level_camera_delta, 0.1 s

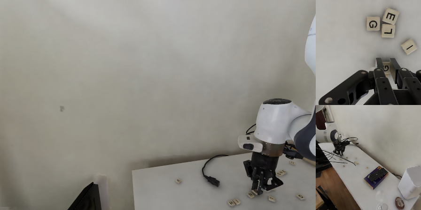R 373 472 458, 0 100 -1, 36 -1 -93, 18. Camera 494, 0 29 96, 100 0 0

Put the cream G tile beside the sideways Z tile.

R500504500500500500483
